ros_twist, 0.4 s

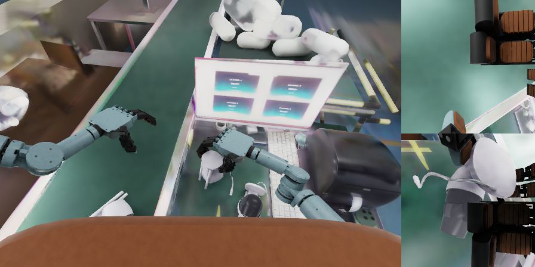R 416 -36 150, -24 22 -94, -83 -55 8, 69, tips -69 -64 113, -94 -151 119, -66 -155 116, -14 -81 61, 6 -92 52. L 473 249 216, -18 -4 -98, 97 -15 -17, 122, tips -79 56 118, -108 192 102, -82 203 99, -12 82 60, 8 91 52. Base. Camera 62 3 775, 62 2 -79, 1 -100 -1

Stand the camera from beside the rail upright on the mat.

right_twist: {linear: {x: -0.021, y: -0.026, z: 0.007}, angular: {x: -0.21, y: -0.25, z: 0.12}}
right_gripper: {position: 0.022}
right_thumb: {thumb_x: 0.000, thumb_y: 0.000, thumb_z: 0.000}
right_index: {index_x: 0.000, index_y: 0.000, index_z: 0.000}
right_middle: {middle_x: 0.000, middle_y: 0.000, middle_z: 0.000}
right_ring: {ring_x: 0.000, ring_y: 0.000, ring_z: 0.000}
right_little: {little_x: 0.000, little_y: 0.000, little_z: 0.000}
left_twist: {linear: {x: 0.000, y: 0.000, z: 0.000}, angular: {x: 0.00, y: 0.00, z: 0.00}}
left_gripper: {position: 0.124}
left_thumb: {thumb_x: 0.000, thumb_y: 0.000, thumb_z: 0.000}
left_index: {index_x: 0.000, index_y: 0.000, index_z: 0.000}
left_middle: {middle_x: 0.000, middle_y: 0.000, middle_z: 0.000}
left_ring: {ring_x: 0.000, ring_y: 0.000, ring_z: 0.000}
left_little: {little_x: 0.000, little_y: 0.000, little_z: 0.000}
cmd_vel: {linear: {x: 0.000, y: 0.000}, angular: {z: 0.000}}
